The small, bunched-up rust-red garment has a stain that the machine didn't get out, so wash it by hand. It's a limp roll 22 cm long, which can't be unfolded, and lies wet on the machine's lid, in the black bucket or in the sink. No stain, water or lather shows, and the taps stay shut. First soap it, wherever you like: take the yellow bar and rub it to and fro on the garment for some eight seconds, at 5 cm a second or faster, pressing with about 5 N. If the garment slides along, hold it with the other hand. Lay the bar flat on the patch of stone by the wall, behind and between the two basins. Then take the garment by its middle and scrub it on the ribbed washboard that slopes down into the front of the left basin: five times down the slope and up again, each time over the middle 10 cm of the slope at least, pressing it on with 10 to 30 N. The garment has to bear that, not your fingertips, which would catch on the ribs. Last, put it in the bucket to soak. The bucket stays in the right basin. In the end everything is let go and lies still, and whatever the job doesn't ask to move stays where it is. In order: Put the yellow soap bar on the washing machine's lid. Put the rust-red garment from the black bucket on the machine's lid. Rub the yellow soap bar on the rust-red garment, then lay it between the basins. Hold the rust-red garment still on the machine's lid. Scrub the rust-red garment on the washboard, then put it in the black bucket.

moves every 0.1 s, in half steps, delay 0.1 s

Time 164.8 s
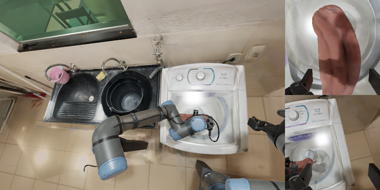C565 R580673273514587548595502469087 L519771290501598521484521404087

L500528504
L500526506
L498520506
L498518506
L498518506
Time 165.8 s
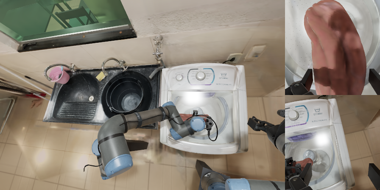C565 R580673273514587548595502469087 L519780291501598521484521404087

L498514504
L498510504
L498508504
L500508504
L500508504
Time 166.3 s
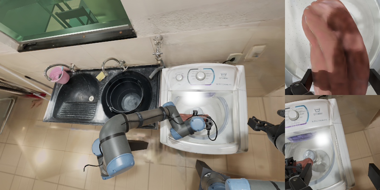C565 R580673273514587548595502469087 L519782291501598521484521404087

L500504502
hold
L500500502500498498460
L500500502500498498460
L498500502500498500460
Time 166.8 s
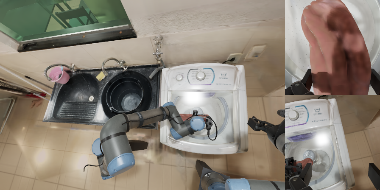C565 R580673273514587548595502469087 L519783292502598521484521403080

L498500500500500500460
L498500500500500500460
L500500500500500500460
L498500500500500500460
L498500500
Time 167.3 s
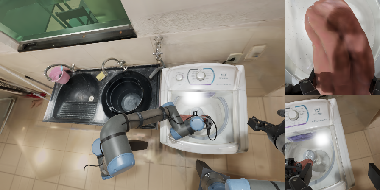C565 R580673273514587548595502469087 L519783292502598521484521403072

L500500502
hold
hold
L500488500
L500476498
L500472498
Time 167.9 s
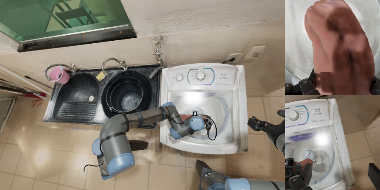C565 R580673273514587548595502469087 L519782292502598521484521403072

L504482500
L504492500
L504496500
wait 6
L500486500
L500474498
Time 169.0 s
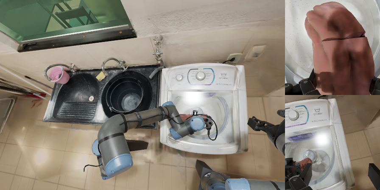C565 R580673273514587548595502469087 L519779292502598521484521403072

L500466498
L500468498
L500468498
L500478498
L500476498
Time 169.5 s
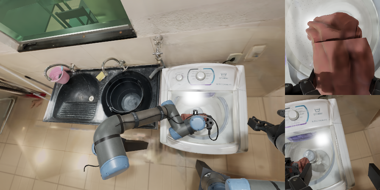C565 R580673273514587548595502469087 L519772291502598521484521403072

L500474498
L500466498
L500468498
L500468498
L500468498
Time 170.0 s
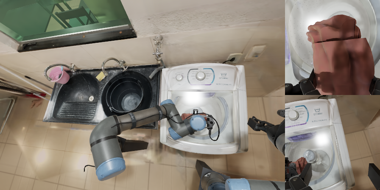C565 R580673273514587548595502469087 L519766291502598521484521403072

L500474498
L500486500
hold
hold
hold
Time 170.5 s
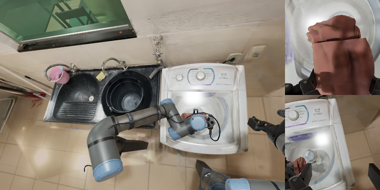C565 R580673273514587548595502469087 L519762290502598521484521403072

L493496512
L473480544
L438458592502500502490
L398436633
L358420662504500504490
L319410676504498506490
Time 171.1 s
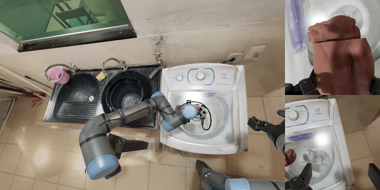C565 R580673273514587548595502469087 L506753308501598522484522404072

L283406675505498508490
L250408661505498508490
L228412632505498508490
L216422599505498510490
L215434563505498512490
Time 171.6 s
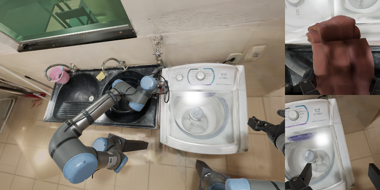C565 R580673273514587548595502469087 L452732345495596526484525404072

L227448528505498514490
L245460499503498514490
L274472475501498514490
L305484459499498514490
L341494452499498512490
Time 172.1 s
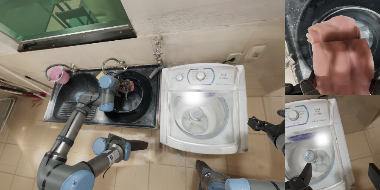C565 R580673273514587548595502469087 L393721348484595528483526405072

L375500454499498510490
L411502462498498506490
L450504473
L479504487
L496504496
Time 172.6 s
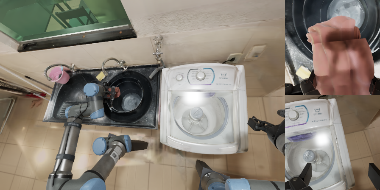C565 R580673273514587548595502469087 L370721339478594528483524405072

hold
hold
hold
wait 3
L486504507498500502490
L450516525494498506490
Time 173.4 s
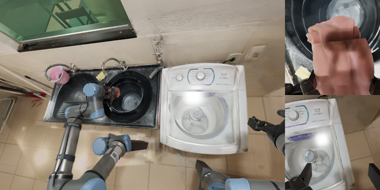C565 R580673273514587548595502469087 L369721339478594527483524404072

L391532549491496513490
L332550563485494517490
L281568556477494520490
L244584535471494518490
L217598500467494516490
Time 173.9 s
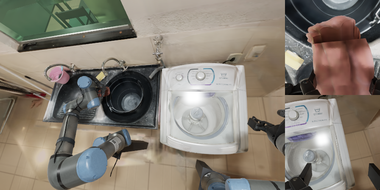C565 R580673273514587548595502469087 L336732349468593515484510402072

L213610461465492510490
L226614422464492506490
L259610396466492500490
L302598387472494498490
L355578399478496497490
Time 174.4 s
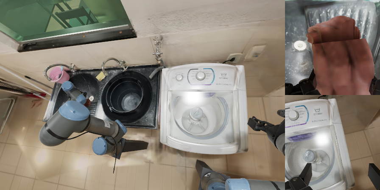C565 R580673273514587548595502469087 L275757336462592487490482402072

L413550432486498499490
L462520470494498500490
L490504495
L496498500
hold
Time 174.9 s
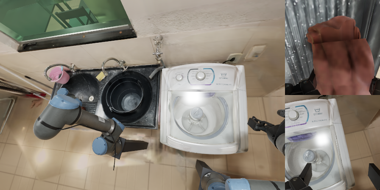C565 R580673273514587548595502469087 L260766324464591479491474404072

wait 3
L494508502
L490520503
L484526501
L480522499
L476518500
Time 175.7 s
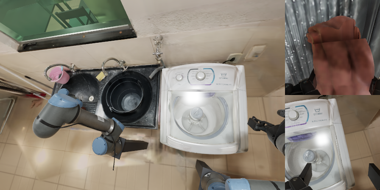C565 R580673273514587548595502469087 L258769324463591479491474404072

L474516500
L472514500
L472512500
L472512500
L472512500
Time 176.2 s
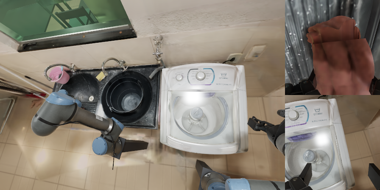C565 R580673273514587548595502469087 L252773324463591479491474404072

L470514500
L472514500
L472514498
L474516498
L474518498
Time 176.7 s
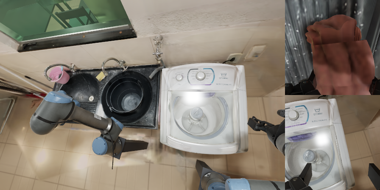C565 R580673273514587548595502469087 L245776324463591479491474404072

L476520498500500498490
L478520497
L478522497500500496490
L498518496499498488490
L516512493499496480490
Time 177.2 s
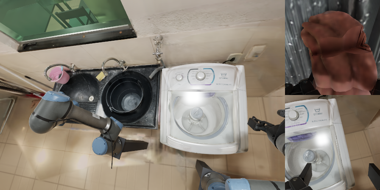C565 R580673273514587548595502469087 L240780324465591479491474404072

L532508492496494476490
L532504492497494478490
L522502495499496486490
L520504495499496488490
L520504493499496486490
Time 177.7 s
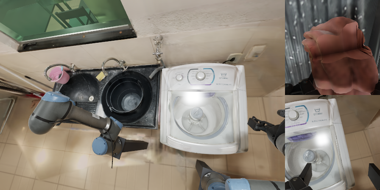C565 R580673273514587548595502469087 L246782323480595477490474404072

L522504493499496486490
L520504495499496488490
L516506497499496492490
L518508495499496492490
L512506495500498494490
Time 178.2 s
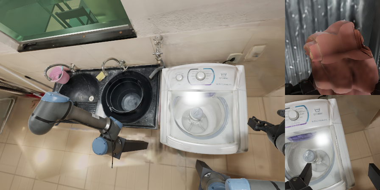C565 R580673273514587548595502469087 L250783322489596475491474404072

L514506495500498494490
L512506495502500494490
L514508495504498494490
L512508493502500494490
L510504493502498496490
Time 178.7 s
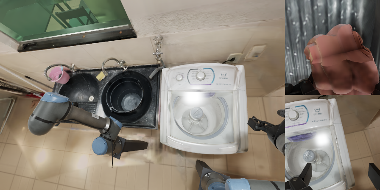C565 R580673273514587548595502469087 L252784321494597477491476403072

L510504493502500496490
L510504493504498496490
L508504493
L506504494504500498490
L506504496
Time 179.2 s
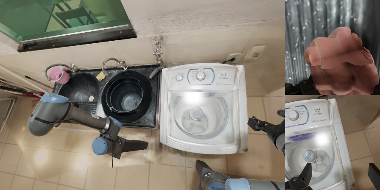C565 R580673273514587548595502469087 L254785320497598479491478403072

L506504496504500498490
L506502496
L506502494504498498490
L508504493
L508504495
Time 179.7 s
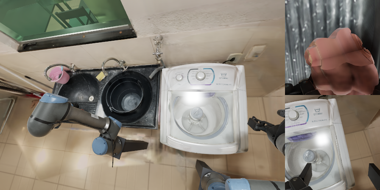C565 R580673273514587548595502469087 L255786319497598481491481402072

L506504496
L506506494
L506508494
L506508494
L506508494
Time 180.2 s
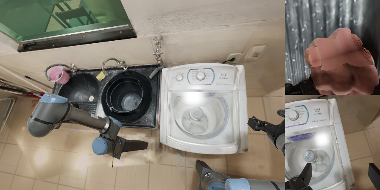C565 R580673273514587548595502469087 L255786319497598482491482402072

L506510494
L506510494
L506508496
L508508495
L508506495
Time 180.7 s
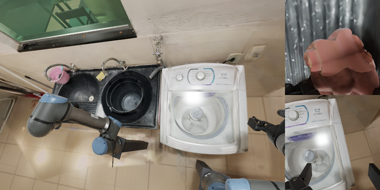C565 R580673273514587548595502469087 L254787319497598482491482402072

L508506495
L508506495
L508506495
L508506495
L508506495
L508506495
L508506495
L508506495
L508506495
L508506495
L508504499
L508502503
L509504507
L507506514
L507508516
L507508516
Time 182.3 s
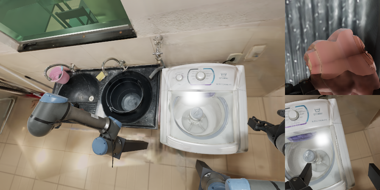C565 R580673273514587548595502469087 L255787321497598482491481402072

L507508516
L505506518
L505506518
L505506518
L505508518
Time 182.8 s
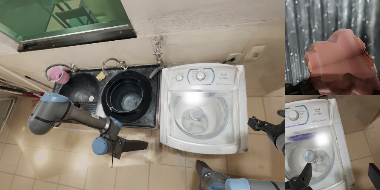C565 R580673273514587548595502469087 L255788324497598481491481402072

L505508518
L505508516
L505506518
L507506518
L507506518
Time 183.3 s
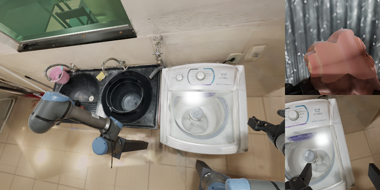C565 R580673273514587548595502469087 L256789328497598481491481402072

L507508516
L505508518
L505508518
L505506518
L505506516
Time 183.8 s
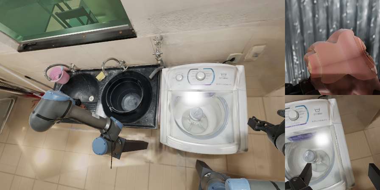C565 R580673273514587548595502469087 L256790331497598481491481402072

L505506518
L505508518
L505508518
L507508516
L507506518
